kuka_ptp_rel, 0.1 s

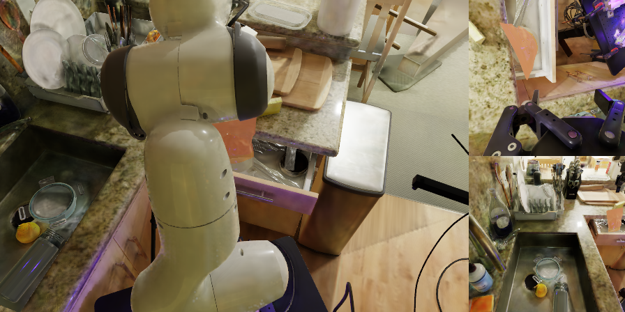R joints -5 18 -16 -95 11 93 -77, 536 -152 367, -27 20 -94, -74 58 34, 89. Camera -162 22 1003, 57 -21 -80, -33 -94 1

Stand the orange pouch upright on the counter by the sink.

PTP_REL {A1 -0.49, A2 2.99, A3 -0.47, A4 2.32, A5 0.04, A6 -0.06, A7 -3.61}
